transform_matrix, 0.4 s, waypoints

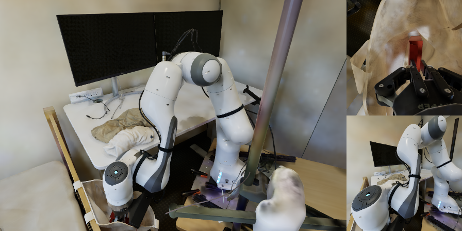R 321 418 -154, 16 -14 -98, -7 99 -15, 18. Camera -54 761 609, 35 -79 -51, -91 -41 0
matrix: -0.984 -0.074 0.164 0.321 -0.098 0.985 -0.139 0.418 -0.152 -0.153 -0.977 -0.154; gripper: 0.018

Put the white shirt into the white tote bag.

matrix: -0.984 -0.164 0.075 0.309 -0.168 0.984 -0.059 0.417 -0.064 -0.070 -0.995 0.019
